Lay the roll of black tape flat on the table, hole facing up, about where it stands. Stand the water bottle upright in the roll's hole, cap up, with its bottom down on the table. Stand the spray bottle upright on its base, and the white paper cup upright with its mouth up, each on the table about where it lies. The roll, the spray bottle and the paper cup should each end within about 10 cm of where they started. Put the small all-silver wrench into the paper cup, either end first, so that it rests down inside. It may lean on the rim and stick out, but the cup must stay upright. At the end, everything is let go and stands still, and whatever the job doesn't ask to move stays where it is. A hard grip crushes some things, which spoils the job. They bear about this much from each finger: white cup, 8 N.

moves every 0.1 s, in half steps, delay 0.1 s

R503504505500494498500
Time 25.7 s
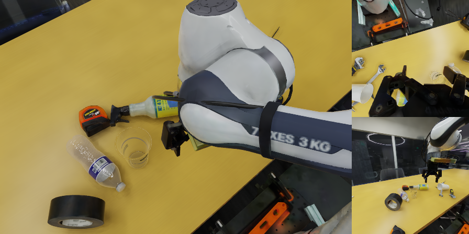C559 R517663322499599484408492462088e607571258

R508506510501490494500
R523520532502468482460
R535528552504448474460
R542538576504436466460
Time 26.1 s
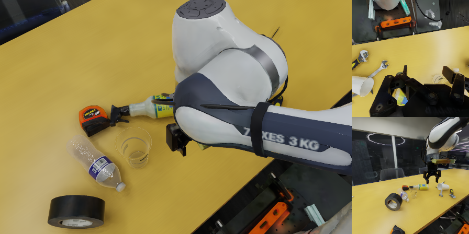C559 R520665326509599486416500446079e604570262

R545540589503428464462
R548540600499426461472
R547544606495428460482
R550546602493432459493
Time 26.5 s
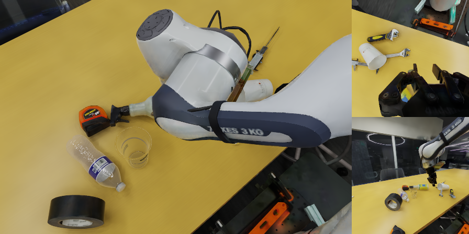C559 R531676347543590502465519408035e590569277

R550548598491432459500
R557550590490432456500
R562556585488434454500
R560556568487442458500
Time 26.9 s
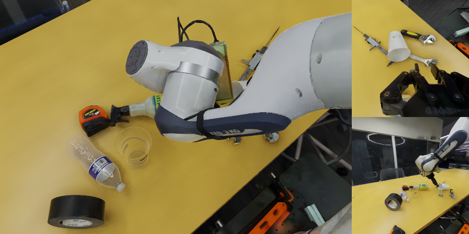C559 R541685364562576519513515402036e581570288

R555550554490450463500
R534526531495470478500
R517512514498486489500
R501500504
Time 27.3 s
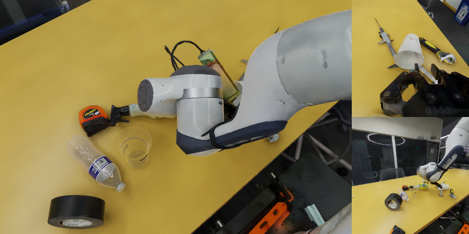C559 R550694373570563535543502410036e576573295

R501498504
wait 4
R504502501
R506502501
R517510506500498502500
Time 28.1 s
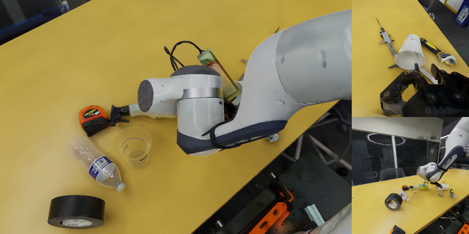C559 R551694373570562535544501410036e576573295

R526518512
R539528518
R541532518
R527528515
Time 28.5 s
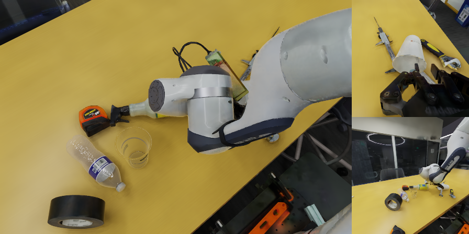C559 R557698376569563535545501410036e577573296

R518522510
R507508506
R504504501
R500502500500498502475
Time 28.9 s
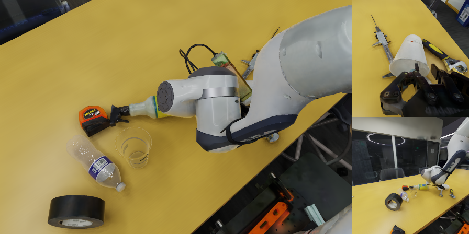C559 R560701378569563536545501411036e577573298

R500502500500498502475
R502500500500500500478
R502498499500500500489
hold
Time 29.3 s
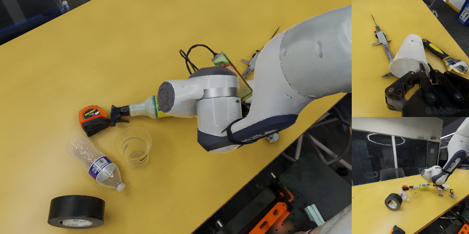C559 R560702378569563536545501411012e577573298

hold
hold
R500498500502500500500
R502498500504502501500
R505492503513504505500
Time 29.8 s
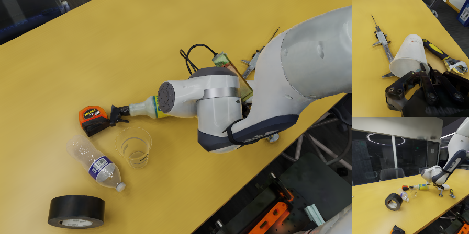C559 R560701378569563536545503411011e578573297

R507486504519506507500
R504480501522508511500
R500480500521510515500
R483478494512508519500
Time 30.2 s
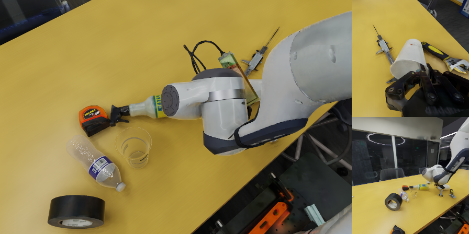C559 R561698378567563541539517410011e580572294

R472478487503508521500
R468480486497506522500
R474484488496504518500
R485496492498502510500
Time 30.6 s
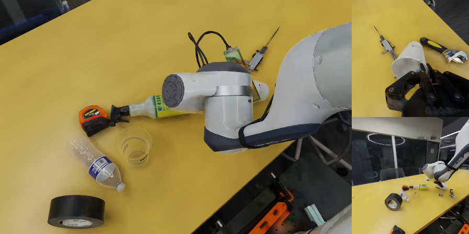C559 R556694376559571540532525409011e584570288

R495498497
R499502498
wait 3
R504498501497502503500
R508494502
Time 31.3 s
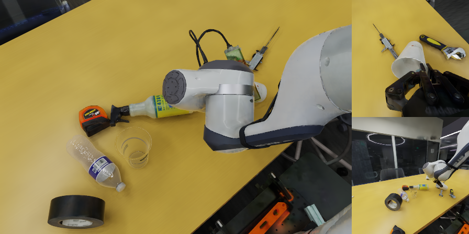C559 R554693375557573539530525408011e587569285

R526480510492498515500
R542472512489496522500
R564472515485494529500
R567480514483494527500
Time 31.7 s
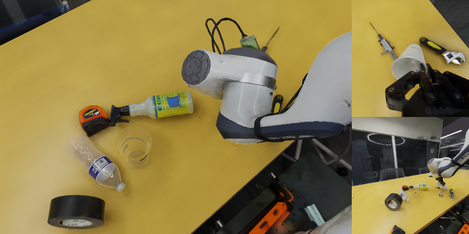C559 R563688378546582534529522407011e594568280

R562494517483496527500
R561500519485496527500
R550506514489496522500
R539510507490496518500
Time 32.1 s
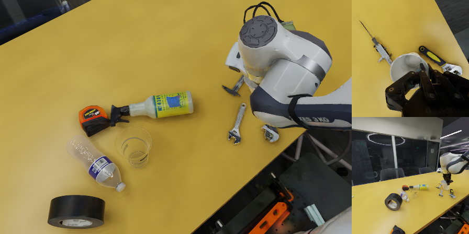C559 R576688382529592526528518406011e602568273

R518506504494498509500
R505502503
R500500500500500500517
R500500500500500500517
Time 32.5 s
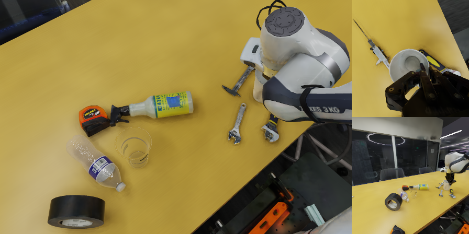C559 R578689382525594523528516405014e604569273

R502500500500500500514
hold
hold
hold
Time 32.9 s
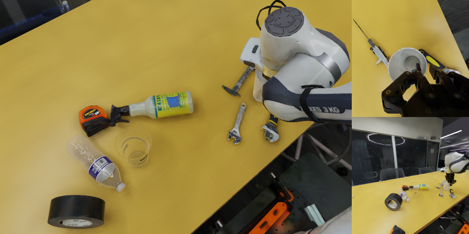C559 R578689382525594523528516405028e604569273

hold
R500496500
R500492500
R500476498
R501460494
R496444491498494500500
R490440489494490499500
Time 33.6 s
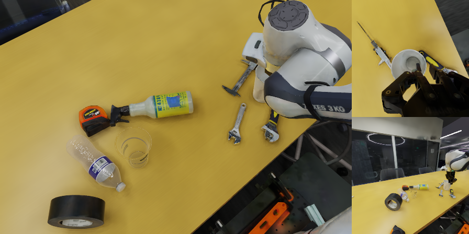C559 R578681382525594524530516406028e607569269

R462460487486464497507
R436478485481440495507
R416532482480424497507
R419568487484416496500
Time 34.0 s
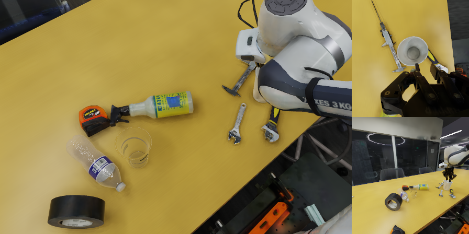C559 R569676379520595523559507420034e609570268

R437594495488424499500
R461588501490436500500
R486550505494460499500
R491524502498482500500
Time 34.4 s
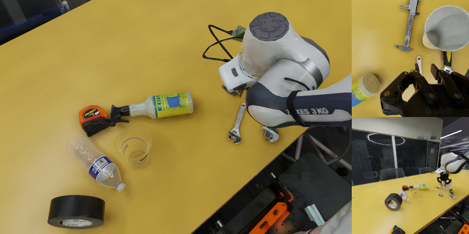C559 R558693378510597522591499459035e606569277

R496504499
hold
hold
hold
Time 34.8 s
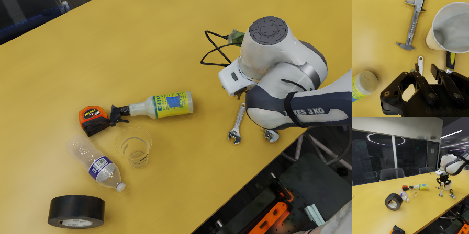C559 R557694378510597522593499464035e604569280

hold
R500504500
R500506500
R502524500
R501540502501500502500
R504556509
R505560514
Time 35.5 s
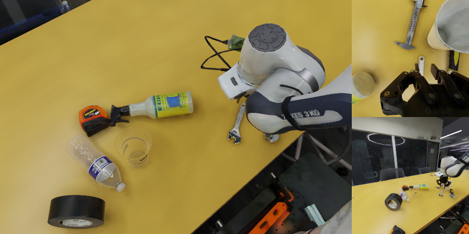C559 R558702378508597522593500464035e601569284

R505544514
R502530511
R502510507
R501506504
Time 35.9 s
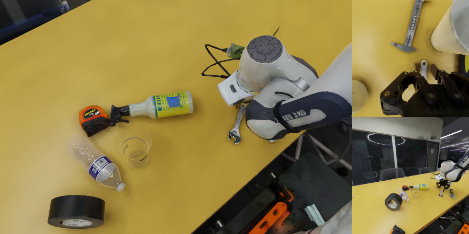C559 R558709380508597522593500464035e595569290

R500502502500500500465
R500500502500500500465
R500500502500500500468
R500500502500500500478
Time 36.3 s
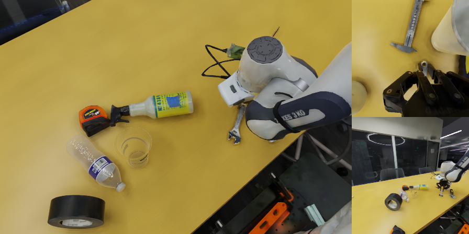C559 R558709380508597522593500464019e595569290

R500500502500500500484
R500500502500500500485
R500496500500500500485
R500494500
R498474500502502499490
R498456500503502497490
R493420502518506486490
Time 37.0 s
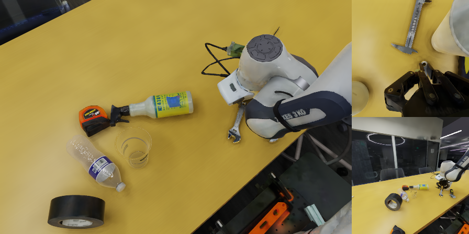C559 R558706381509597523593500464016e596569288

R490398508528508478490
R490378514544512471490
R500372518549516468490
R518372529553518467490
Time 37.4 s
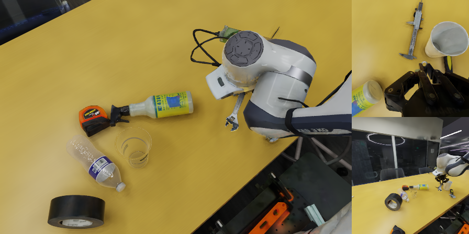C559 R556685383525587543590495457015e603568276

R529374532553520469490
R550378541554520472490
R562382542554518472490
R578398545553518469490
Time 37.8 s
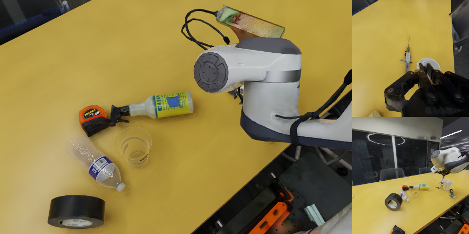C559 R564656391552553567581496441015e602569268

R589408550553520469490
R580444544546514472490
R565474538535508475490
R537496519520504484490
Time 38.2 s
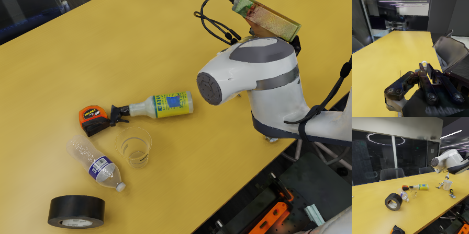C559 R579644399566522572574500433015e599568269

R516498510511502490490
R498496501
R502492500
R502494500
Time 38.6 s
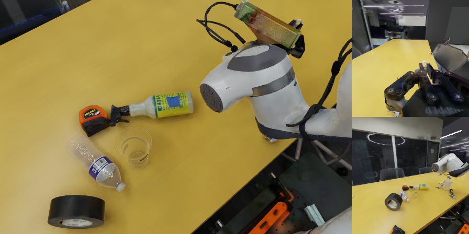C559 R583645401568513572573499432015e596568273

R502494500
R502494500
R502494500
R500496500
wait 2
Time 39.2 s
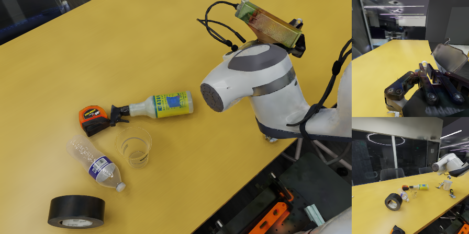C559 R583644401568512573573500432015e596568273

hold
R500506498
R500512498
R499538496
R495560497
R493582494
R493588494
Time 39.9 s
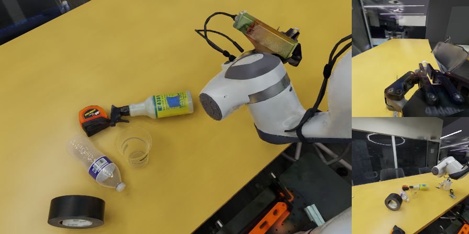C559 R582655400568513573573500432015e592568279

R496584493
R496580493
R495556497
R496536499
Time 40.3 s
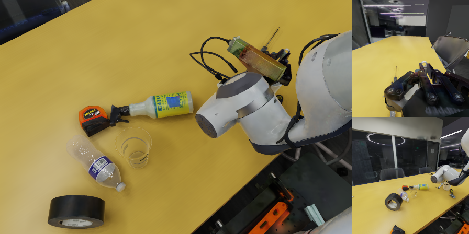C559 R582670398568513573573500432015e586570289

R498514501
R500506500
R500502500500500500523
R500502500500500500523
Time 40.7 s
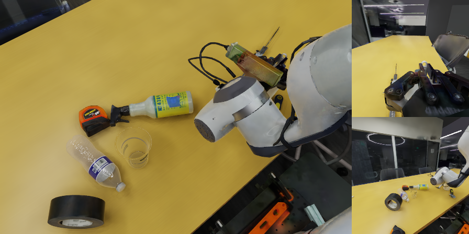C559 R581673398568512573573500432015e584571292

R500502500500500500523
R498502500500500500514
hold
hold
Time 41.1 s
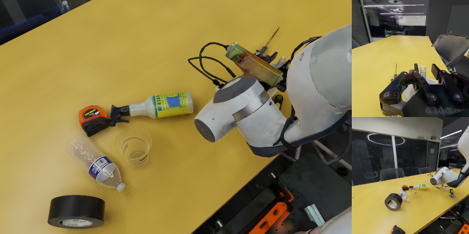C559 R581673398568512573573500432039e584571292

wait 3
R500500498
R499498498
R490488489
R482480481
R470470470499502504500
R463468464501506506500
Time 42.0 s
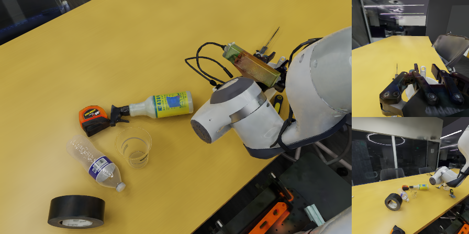C559 R578671396568513573573500432039e584570290

R433474461498516516540
R407482459494522525540
R379496463488526534540
R376506466485524538536
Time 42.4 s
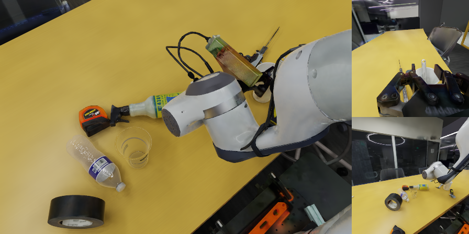C559 R563667388573525564564509424056e582570287

R373520474480522539527
R372522478479520538517
R371526479476518540507
R369530481476516540500
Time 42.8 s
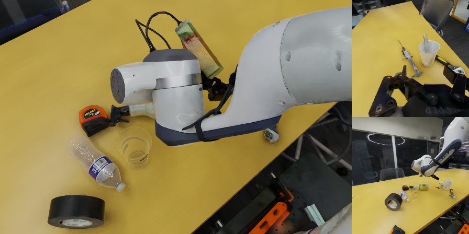C559 R536670382570553547548514413088e575573293

R371534481476514540500
R371538481475514537500
R372544484472518539500
R372550486472520539500
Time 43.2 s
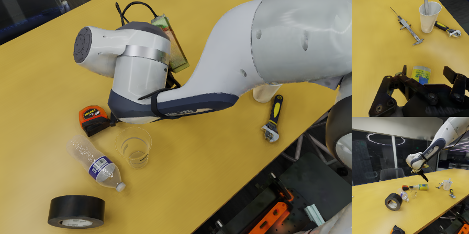C559 R509678378555579528534510406088e567578302

R396552489476520531500
R423552488482520524500
R459532492490516514500
R482514498496508507500
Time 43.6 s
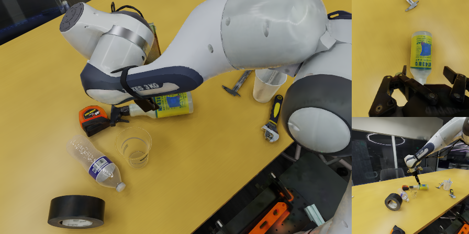C559 R490689376540591508518501402088e560585311

hold
hold
hold
hold
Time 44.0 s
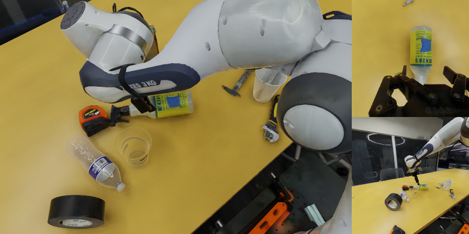C559 R489690375539592506516500401088e559586312

R502502500
R504508501
R514528503
R521546505
R527560508
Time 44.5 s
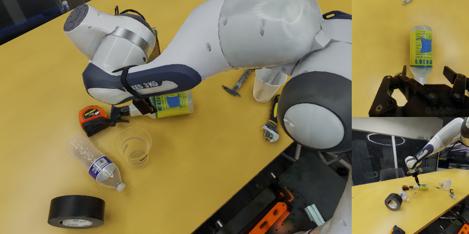C559 R492695376539592506516499401088e560587313

R527562508
R519546507
R515532506
R507514504
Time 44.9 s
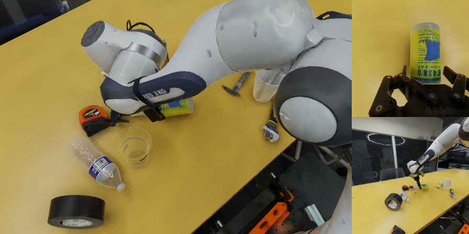C559 R496705376538592506516500401088e560587315

R503506503
R500502502500500500460
R500500502500500500460
R500500502500500500460
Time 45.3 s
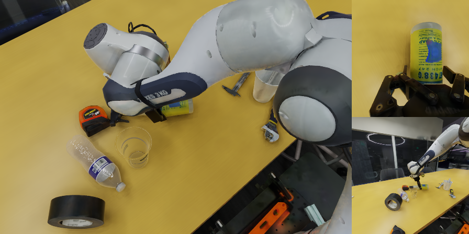C559 R496706377538592506516500401079e560588315

R500500502500500500460
R502502500500500500460
R502502500500500500460
R502498500500500500460
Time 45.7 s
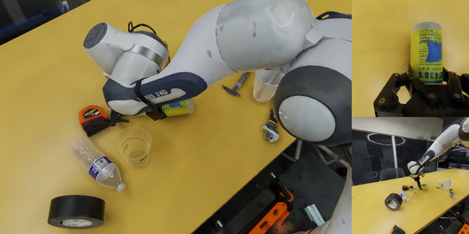C559 R496706377538592506516500401066e560587315

R502494500
R500478500497498503490
R500460500496498507490
R499452498487496521490
R501462494479492534490
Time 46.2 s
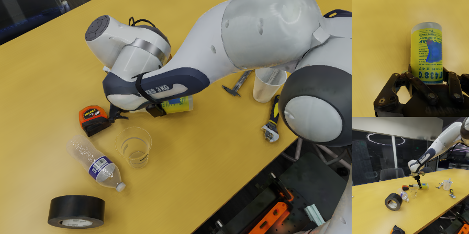C559 R496701377534594504517498402066e563586314

R501472494471490551490
R501472494468488556490
R496466491468488558490
R492464490468488558490
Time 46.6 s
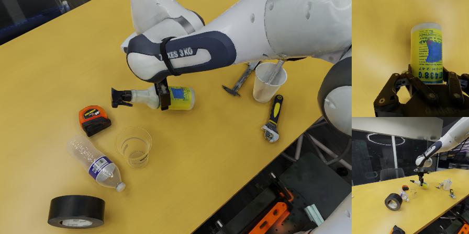C559 R496695377500599485527486405066e574579311

R488458489469486560490
R490452491469486560490
R486440490473484561490
R480434491478482565490
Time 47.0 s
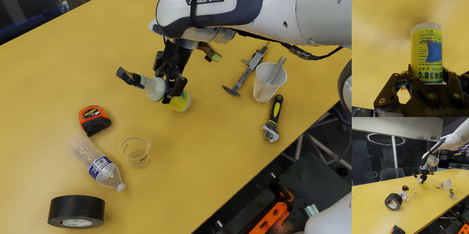C559 R494685376458582460547481414066e582578313

R475452494484490566490
R475474494487496565490
R481506493488502557490
R487520495486506548490
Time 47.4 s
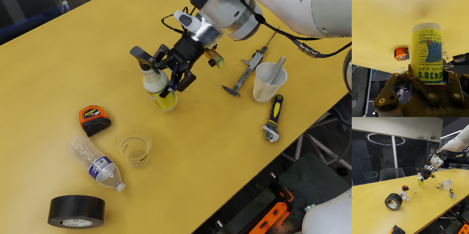C559 R490679375432555451556494417066e586580317

R492516498491504529490
R496504499494502515490
R494490501
R494490499
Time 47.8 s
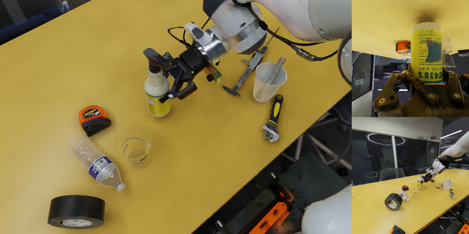C559 R489683375422538450554500416066e588585324

hold
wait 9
R500502498
R500506498
R502516500
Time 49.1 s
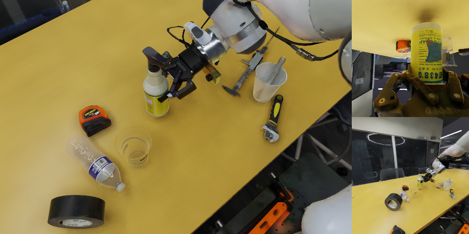C559 R489682374422538450554500416066e588585324

R501524502502500500490
R501528502
R500526502
R500514502
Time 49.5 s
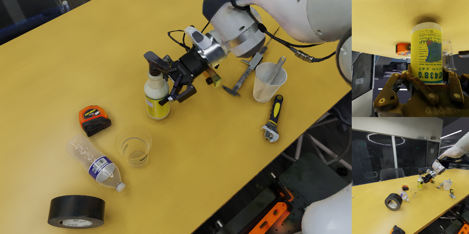C559 R489686374422538450554500416066e588586326

R500508502
R500504502502500499522
R500504502502500499522
R500504500502498500522
